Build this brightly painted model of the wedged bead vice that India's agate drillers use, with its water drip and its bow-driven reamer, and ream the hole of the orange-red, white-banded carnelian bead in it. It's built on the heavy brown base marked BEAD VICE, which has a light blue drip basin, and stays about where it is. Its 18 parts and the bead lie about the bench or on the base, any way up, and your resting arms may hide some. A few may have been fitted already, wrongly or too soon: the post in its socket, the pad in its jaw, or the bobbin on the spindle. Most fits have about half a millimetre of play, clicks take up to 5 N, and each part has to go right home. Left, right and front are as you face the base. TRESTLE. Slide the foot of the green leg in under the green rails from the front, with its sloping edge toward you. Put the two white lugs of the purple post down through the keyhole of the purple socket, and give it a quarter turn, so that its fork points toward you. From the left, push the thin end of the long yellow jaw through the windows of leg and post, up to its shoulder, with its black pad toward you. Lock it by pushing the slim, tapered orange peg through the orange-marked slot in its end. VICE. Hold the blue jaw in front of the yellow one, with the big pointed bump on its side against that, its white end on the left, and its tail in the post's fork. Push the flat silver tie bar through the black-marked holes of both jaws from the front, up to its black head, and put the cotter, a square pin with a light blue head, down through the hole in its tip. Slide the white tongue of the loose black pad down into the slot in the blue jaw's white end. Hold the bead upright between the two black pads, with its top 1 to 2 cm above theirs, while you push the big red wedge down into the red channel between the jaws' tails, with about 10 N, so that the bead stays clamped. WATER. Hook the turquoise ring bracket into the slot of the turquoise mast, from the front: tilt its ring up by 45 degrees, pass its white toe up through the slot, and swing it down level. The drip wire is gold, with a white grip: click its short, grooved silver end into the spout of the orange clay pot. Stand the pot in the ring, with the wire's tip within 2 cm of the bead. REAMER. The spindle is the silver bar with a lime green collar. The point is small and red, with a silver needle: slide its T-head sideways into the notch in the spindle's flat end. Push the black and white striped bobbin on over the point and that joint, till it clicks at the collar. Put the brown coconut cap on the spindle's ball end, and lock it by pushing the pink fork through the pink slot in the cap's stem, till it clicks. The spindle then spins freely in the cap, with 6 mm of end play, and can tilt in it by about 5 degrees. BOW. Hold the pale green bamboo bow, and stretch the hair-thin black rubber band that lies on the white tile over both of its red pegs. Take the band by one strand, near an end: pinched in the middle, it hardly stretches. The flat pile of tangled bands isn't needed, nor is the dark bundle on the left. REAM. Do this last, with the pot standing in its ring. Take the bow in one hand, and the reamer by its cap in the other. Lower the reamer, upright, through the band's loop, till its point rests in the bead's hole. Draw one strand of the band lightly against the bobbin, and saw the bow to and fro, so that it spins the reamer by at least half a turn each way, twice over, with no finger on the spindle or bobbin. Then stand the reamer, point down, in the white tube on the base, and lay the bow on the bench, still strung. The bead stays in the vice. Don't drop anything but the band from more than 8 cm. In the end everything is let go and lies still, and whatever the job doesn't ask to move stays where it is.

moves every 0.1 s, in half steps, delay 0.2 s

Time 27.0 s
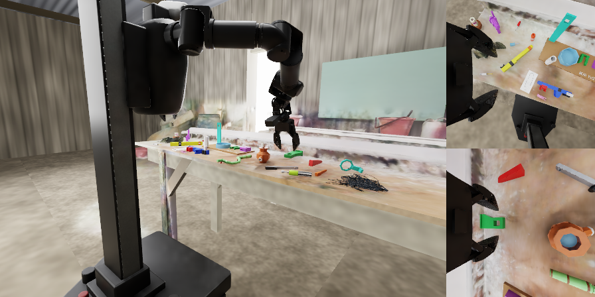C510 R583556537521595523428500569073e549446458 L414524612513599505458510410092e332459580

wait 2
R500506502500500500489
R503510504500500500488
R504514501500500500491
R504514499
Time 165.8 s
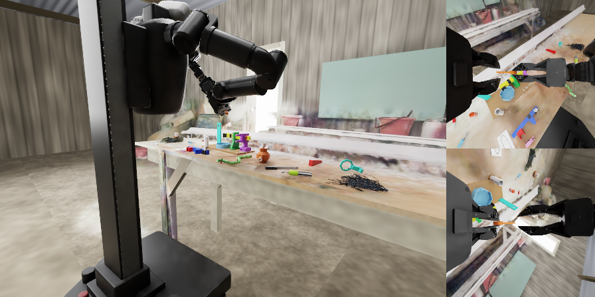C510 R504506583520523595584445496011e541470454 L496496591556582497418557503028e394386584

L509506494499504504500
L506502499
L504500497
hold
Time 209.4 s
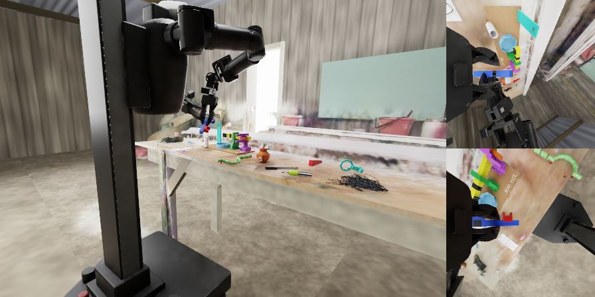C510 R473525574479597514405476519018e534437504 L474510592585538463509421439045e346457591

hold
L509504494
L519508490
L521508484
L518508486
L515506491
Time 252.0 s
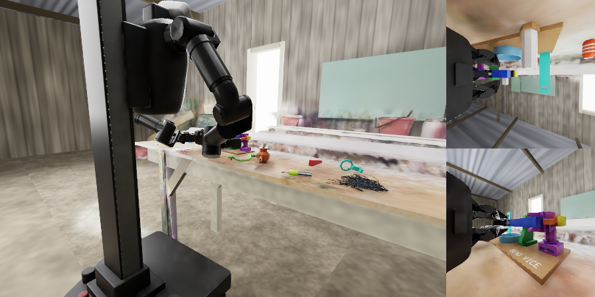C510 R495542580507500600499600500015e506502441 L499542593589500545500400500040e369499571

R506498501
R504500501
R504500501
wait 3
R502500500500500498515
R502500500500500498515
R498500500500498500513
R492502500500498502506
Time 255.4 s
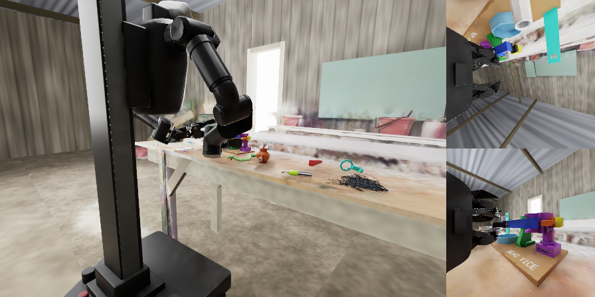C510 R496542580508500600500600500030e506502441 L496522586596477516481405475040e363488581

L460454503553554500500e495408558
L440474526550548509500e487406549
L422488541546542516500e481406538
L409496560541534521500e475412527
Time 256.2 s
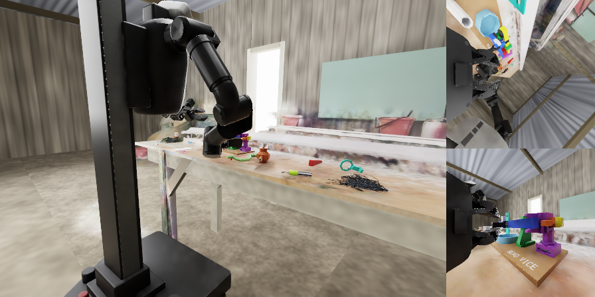C510 R496542580508500600500600500030e506502441 L472508593582502442461428443040e358455598

L442492549509502515500e481468497
L465496531506500509500e489482498
L484500513e496494499
L495500505
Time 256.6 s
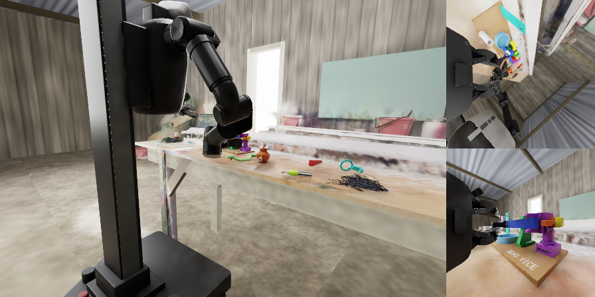C510 R496542580508500600500600500030e506502441 L458507604578518439468428438040e354447598

hold
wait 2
L502526498504504509500e513500506
L505590493518512529500e542498517
L497664496539522554500e579492530
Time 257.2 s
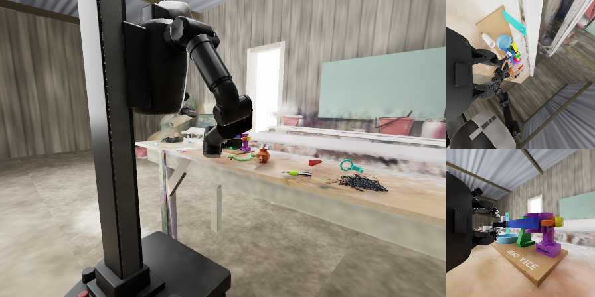C510 R496542580508500600500600500030e506502441 L456508605577520439469429437040e355446599

L471704528560530572500e608482533
L438696591580536581500e626468529
L418644662594538578500e632458518
L423570708598538565500e619452506
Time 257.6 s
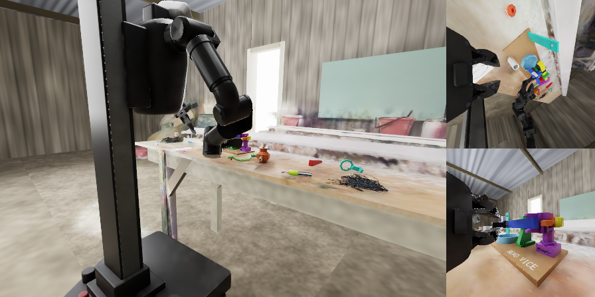C510 R496542580508500600500600500030e506502441 L451543610548568445485445418040e370443603

L445504704585532549500e593456497
L471478640555520530500e558470495
L490484557523508512500e526486497
L494498511
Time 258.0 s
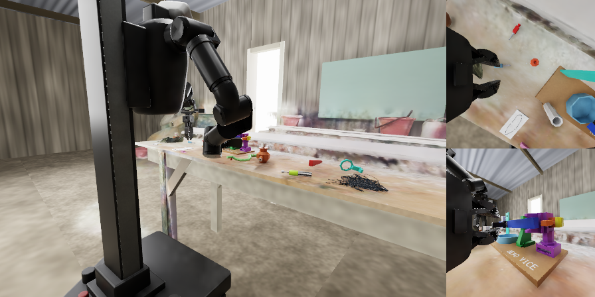C510 R496542580508500600500600500030e506502441 L438555648503600495477495403040e391436605

hold
hold
hold
hold
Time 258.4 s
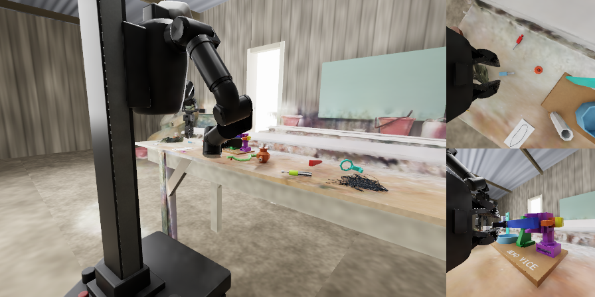C510 R496542580508500600500600500030e506502441 L437554652500600501475501403040e394435604

L502510500500498500494
L502520500500494500494
L502518498498496500495
L502514500
L502514502
L502516500500498500500
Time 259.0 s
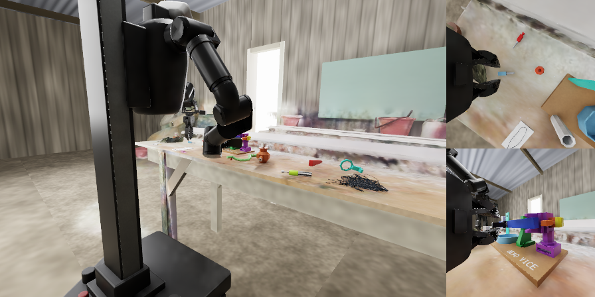C510 R496542580508500600500600500030e506502441 L437557652499600500477500403035e395437604

L502510500
L504508499
L502510500
L502514500
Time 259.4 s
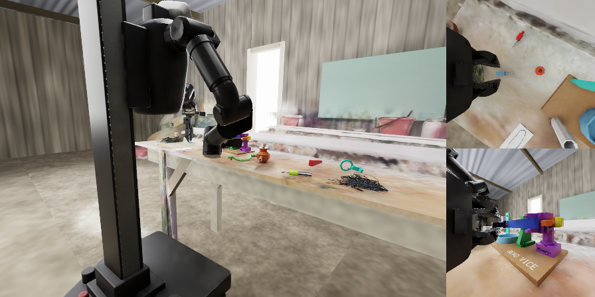C510 R496542580508500600500600500030e506502441 L437559652499600500478500403034e396439604

L502514500
L502510500
L502504500
L504500499
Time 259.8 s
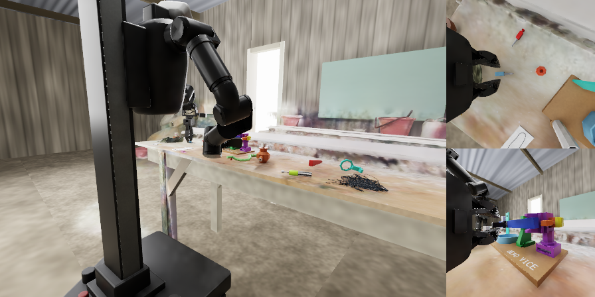C510 R496542580508500600500600500030e506502441 L437562652499600500478500402034e397440604

L504500499
L504500499
L504500499
hold
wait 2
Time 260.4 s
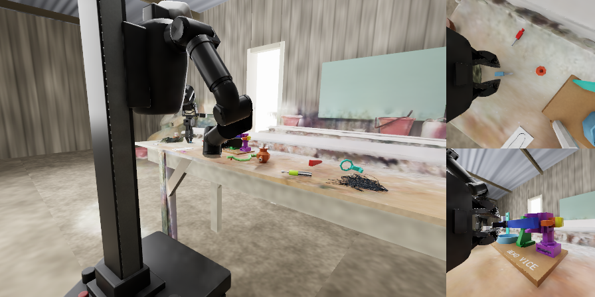C510 R496542580508500600500600500030e506502441 L437562652499600500478500402034e397441604

L500500500500500500466
L500500500500500500466
L500500500500500500476
L500500500500500500489
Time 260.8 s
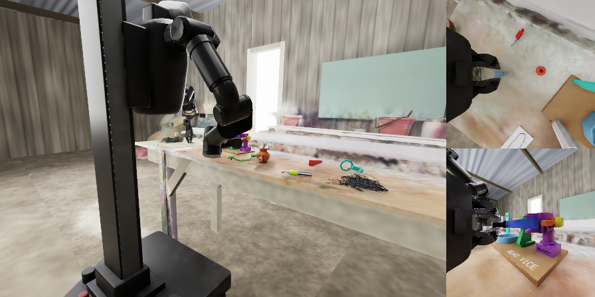C510 R496542580508500600500600500030e506502441 L437562652499600500478500402018e397441604

L500500500500500500489
L500500500500500500489
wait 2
L500482500
L500464500
L499452504
L494454503
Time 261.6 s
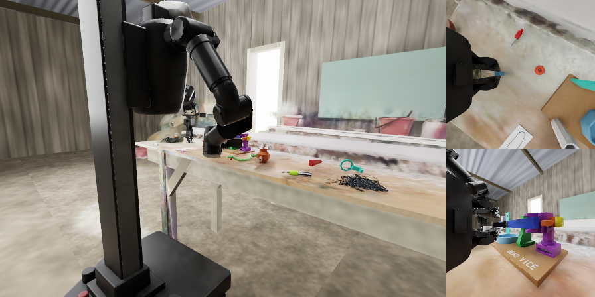C510 R496542580508500600500600500030e506502441 L438560652500600500478500403012e396439604

L494472503
L494490503
L492500500
L492502500
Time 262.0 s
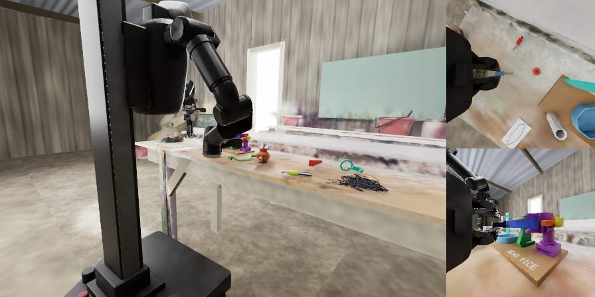C510 R496542580508500600500600500030e506502441 L438553652500600500478500403012e394434604

L492500501
L494500503
hold
hold
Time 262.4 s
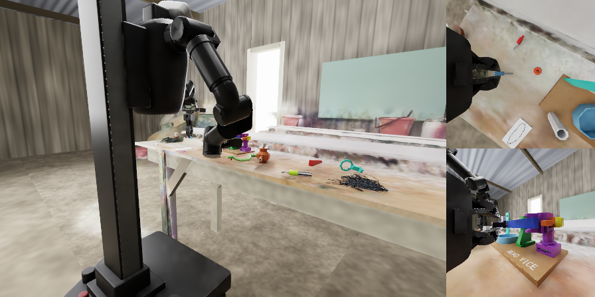C510 R496542580508500600500600500030e506502441 L437553652500600500478500402012e394434604

hold
L514514477500508500490e502506500
L545538435500526500490e506518499
L557544414498530498490e508522499
L538526442495516497490e506512499
L513506483
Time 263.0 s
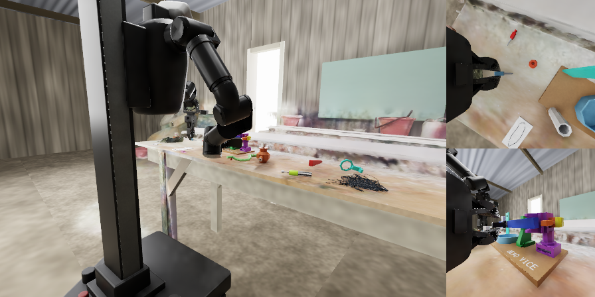C510 R496542580508500600500600500030e506502441 L442557646499600501468501405012e394436604

L506500499
L504500499
L504500497
L504500497
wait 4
L502504500
L502508500
L500510500
L500510500
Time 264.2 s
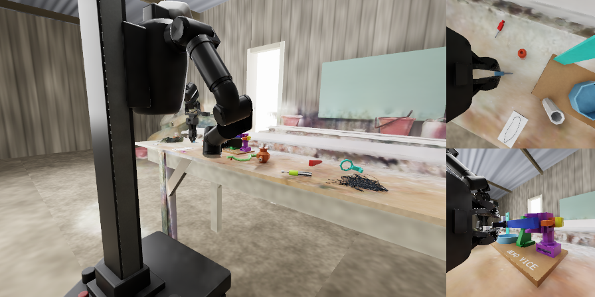C510 R496542580508500600500600500030e506502441 L445560641500600500464500407012e395437604

L500512500
L500510500500500498490
L500506500
hold
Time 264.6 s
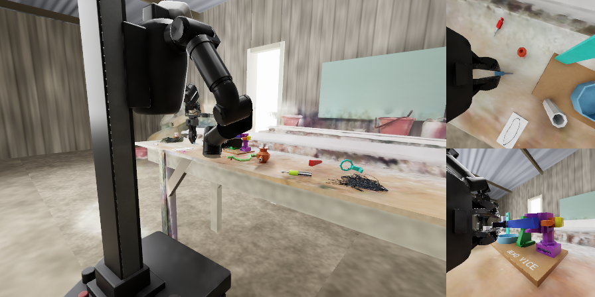C510 R496542580508500600500600500030e506502441 L445562641500600500464500407012e396439604

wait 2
L498500502500500500517
L498500502500500500517
L500500500500500500514
L500500500500500500505
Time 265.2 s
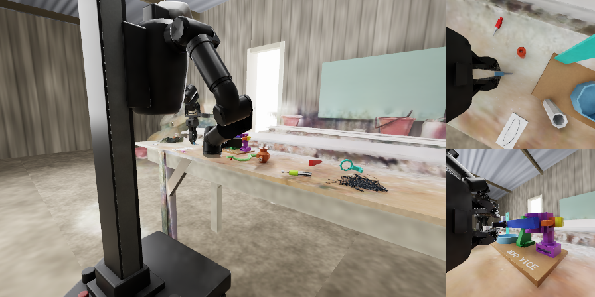C510 R496542580508500600500600500030e506502441 L445562641501600500463500407018e395439604

hold
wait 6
L502486498493500493500e476498502
L503450495477498474500e424494506
L499414504470496461500e381490504
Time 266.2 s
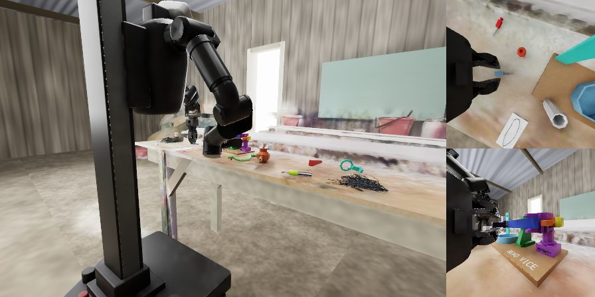C510 R496542580508500600500600500030e506502441 L445562641502600499463499407027e393439604

L491416516482496467500e396492497
L498456511493498483500e449494497
L504488499
L504498499
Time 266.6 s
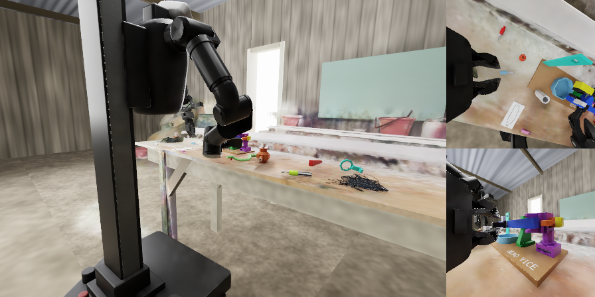C510 R496542580508500600500600500030e506502441 L444549641522596483463492407027e377438605

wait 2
L509502496499502494500e496506499
L526510489493502485500e491526498
L536520485487500474500e485550495
L534526486483500464500e476568490
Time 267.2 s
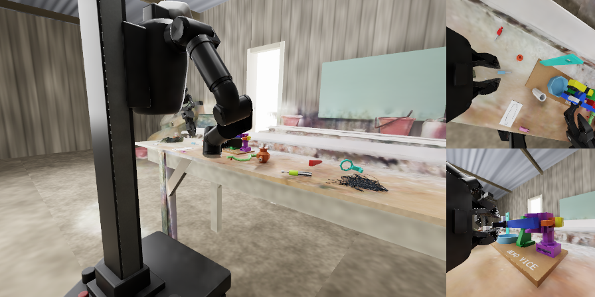C510 R496542580508500600500600500030e506502441 L447548640526595481462492408027e376440604

L517526495484498460500e466578484
L490524510489494461500e457576478
L463520519493492465500e454568474
L446516524497492472500e456556474
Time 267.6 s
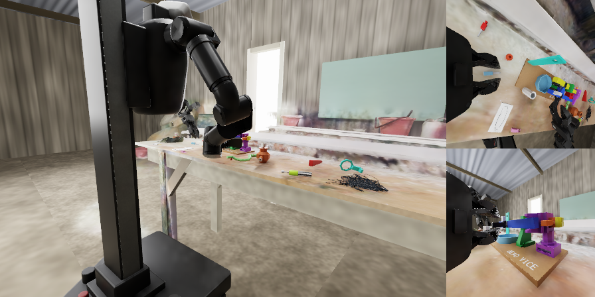C510 R496542580508500600500600500030e506502441 L453552638549582472458494409027e371452602

L441514523499492482500e463542476
L458508516500494490500e477524484
L479504508e489508494
L494500503
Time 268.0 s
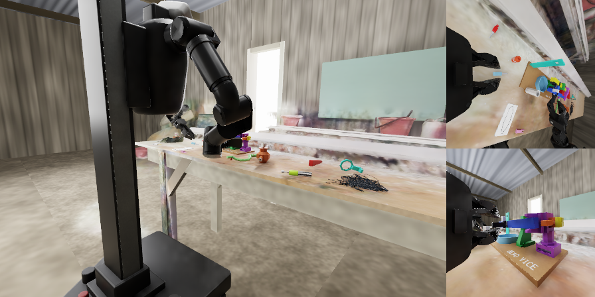C510 R496542580508500600500600500030e506502441 L444554641564571472461499408027e364462598

hold
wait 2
L504510497500498500507
L507520495500498500507
L504518491500498500505
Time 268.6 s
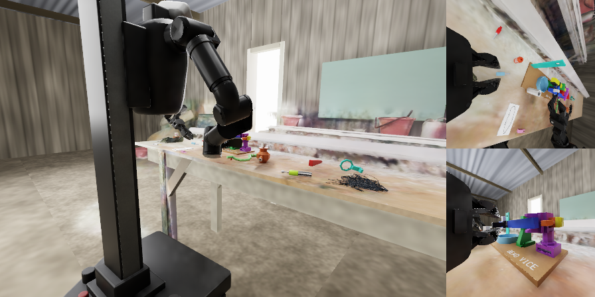C510 R496542580508500600500600500030e506502441 L443554642565571473462500407028e363463597

L505516493
L503516495
L505518495
L504512497
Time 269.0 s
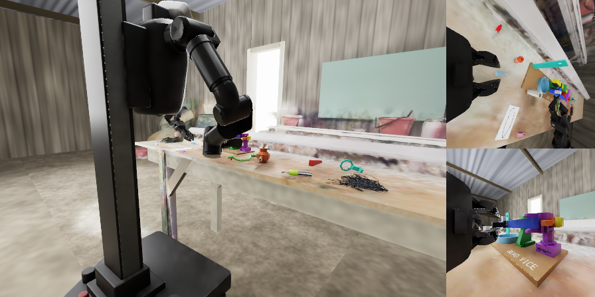C510 R496542580508500600500600500030e506502441 L444557641566571474463500407033e363465597

L502512498
L502512498
L503514495
L504514497
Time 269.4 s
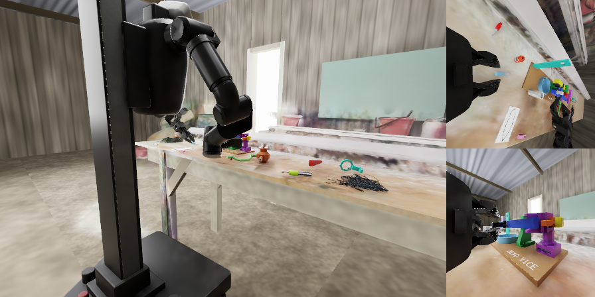C510 R496542580508500600500600500030e506502441 L445559641566571474463500407033e365466597

L504512497
L502508498
hold
hold
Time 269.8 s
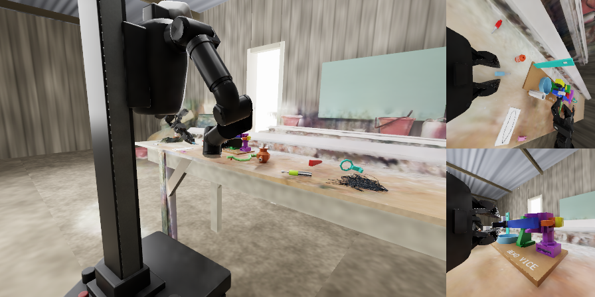C510 R496542580508500600500600500030e506502441 L446561641566571474463500407033e367467597

hold
hold
L500500500500500500467
L500500500500500500467
L500500500500500500477
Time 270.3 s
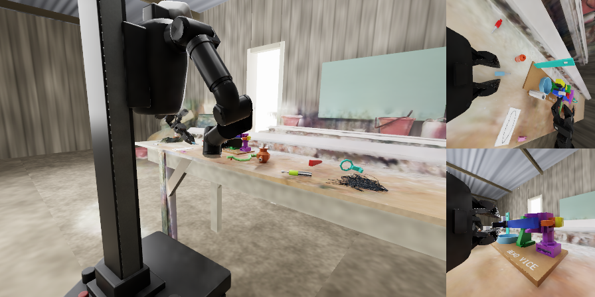C510 R496542580508500600500600500030e506502441 L446562641566571474464500407028e367468596

L500500500500500500489
L500500500500500500489
L500500500500500500489
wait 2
L500482500
L500464500
L499452504
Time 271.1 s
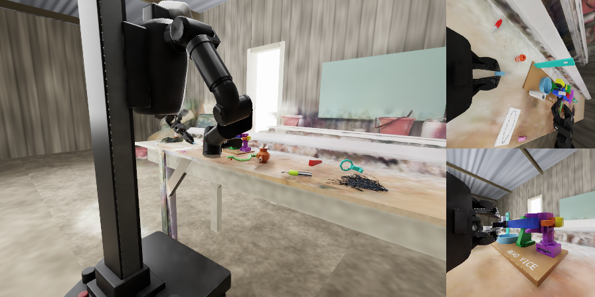C510 R496542580508500600500600500030e506502441 L446561640566571474463500407012e366467597

L498452502
L498470502
L498488502
hold
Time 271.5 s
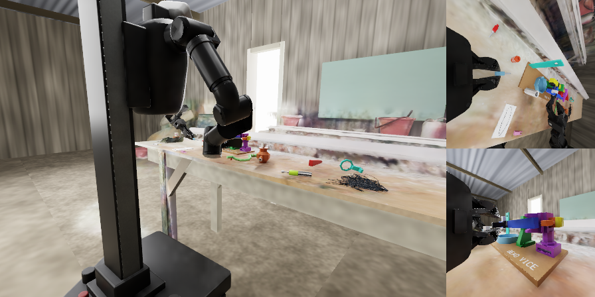C510 R496542580508500600500600500030e506502441 L446553640566571474464500407012e361462597

hold
hold
hold
hold
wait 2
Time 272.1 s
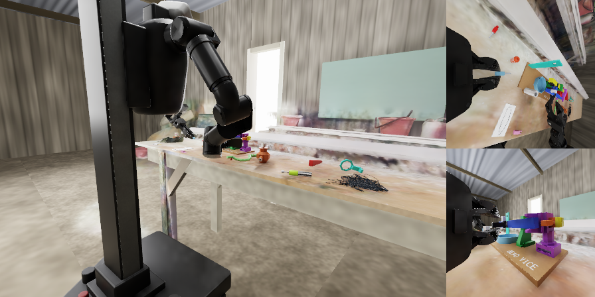C510 R496542580508500600500600500030e506502441 L446553640566571474464500407012e361461597

R500500488 L509496496496496503490
R498500476 L517492491494492503490
R498502470 L524488487494492503490
R499500472 L522490486493494503490
R501500471 L524486485493494503490
R498498470 L524488487493492503490
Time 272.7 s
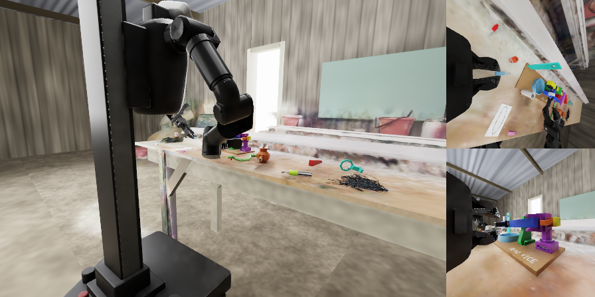C510 R495542576508500600500600500030e507501438 L449552639565572475468495405012e360460598

R500498476 L522488490494494503490
R498498488495498497500 L521490490494494503490
R499496496491498496500 L526488487493492503490
R498494498491496496500 L528486485493490503490
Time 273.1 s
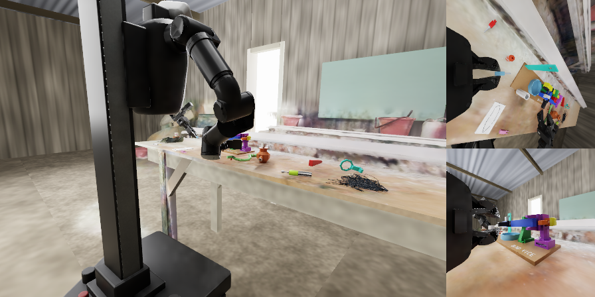C510 R495542571508501600500600499030e507499434 L452550636564573474474489404012e360458598

R494492499491496496500 L532484484493490503490
R496494501491496496500 L530484484493492503490
R496492501493496497500 L524488487494494503490
R495490505493496495500 L524488487493494503490
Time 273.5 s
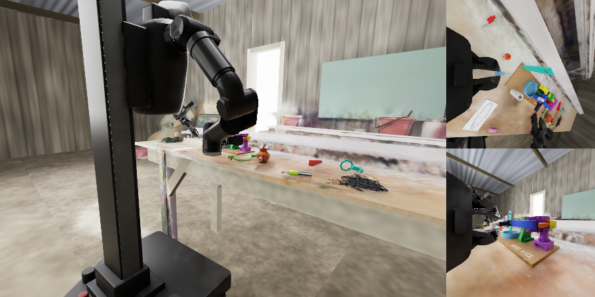C510 R495542570506508600504600492030e510497432 L457548634563574475482483403012e361457599

R490488510491496496500 L526488487491492506490
R488484512491496496500 L530486486493490503490
R488484512491496496500 L532484484493490503490
R490484512489496496500 L527488483491492506490
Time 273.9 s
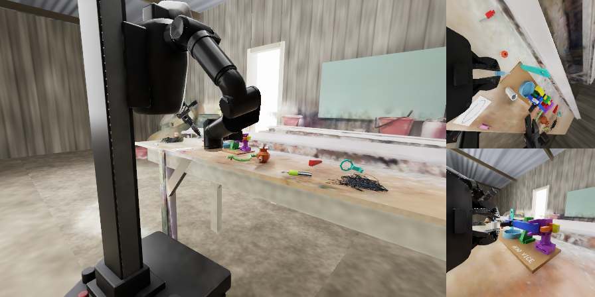C510 R493541571503515599507599485030e512496432 L461546631562575475488477403012e363456600

R494488509493498497500 L524488489494496503490
R492482512495498497500 L521490492496494501490
R486484515491498496500 L521490490494492503490
R483476519493496495500 L524488485493492503490
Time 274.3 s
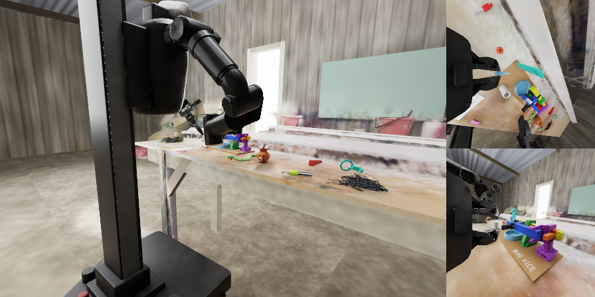C510 R491539573502522598510597478030e514495433 L465544629561575474495472404012e366455601

R481476520493496497500 L528486487493492503490
R483476519493496495500 L524488487493492505490
R483476519493496497500 L524490489493492503490
R483478517493496497500 L523490492493492503490
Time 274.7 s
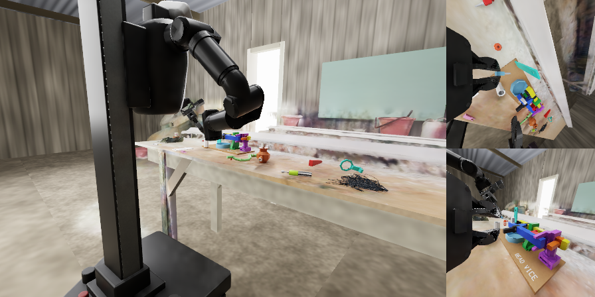C510 R489535576500528596514595472030e515495436 L469543626559576474502466406012e369455601

R483478519495498497500 L519492492494492503490
R481476520495498497500 L521488492494492503490
R481478520493496497500 L519490490493492503490
R481476520493496497500 L522490490493494503490
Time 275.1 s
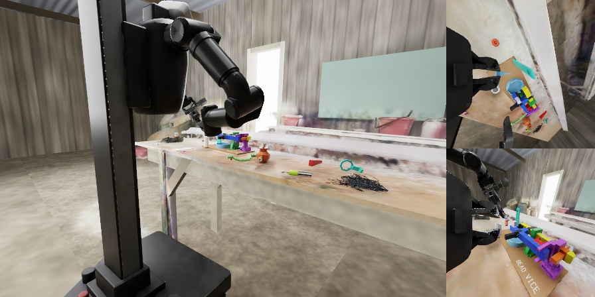C510 R486532579499534594517593467030e516496439 L472541624559577474509462408012e372455602

R483476519495498497500 L521492490493492503490
R485478517498498498500 L519492492494494503490
R490488510 L519490492495492505490
R497494505 L524488489491488506490
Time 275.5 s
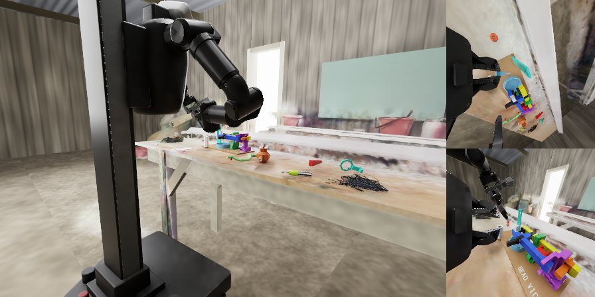C510 R483528583499538592519591463030e516498443 L475540622558577473515457411012e376454603

L530486486489488506490
L528488487491488506490
L523490492494492503490
L519490492493492503490
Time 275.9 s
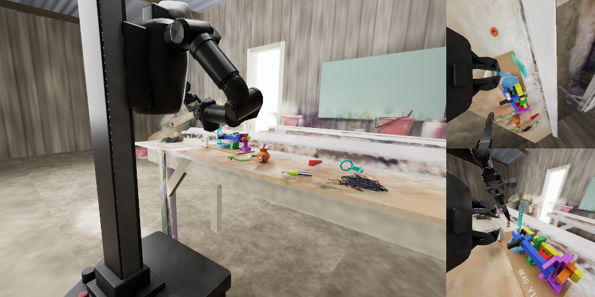C510 R482527584498538592519591463030e516498445 L480538619556578473525453415012e380454603

L522490490489488506490
L528486487489486506490
L528488487489488506490
L526488487487488507490
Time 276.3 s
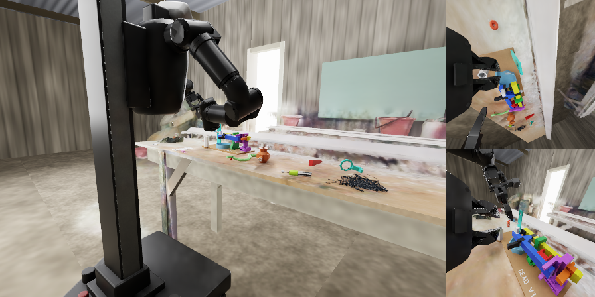C510 R482527584498538592519591463030e516498445 L483536617555579472533449421012e385455603

L528488487487486508490
L528488489489484508490
L524490489491488506490
L522492488489488506490
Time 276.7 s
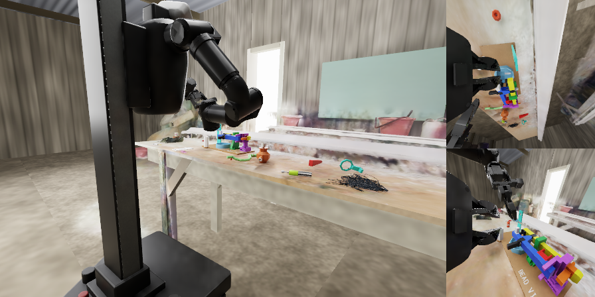C510 R482527584498538592519591463030e516498445 L488534614553579470544444430012e391455603

L524492485487484508490
L526490485485484509490
L519494490489490506490
L519496490489488506490
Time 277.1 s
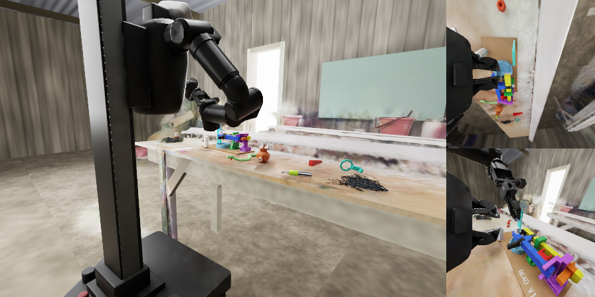C510 R482527584498538592519591463030e516498445 L493531612552580469554441440012e396456602

L522492488487484508490
L524494485486482511490
L514500489491490508490
L513502492491490508490
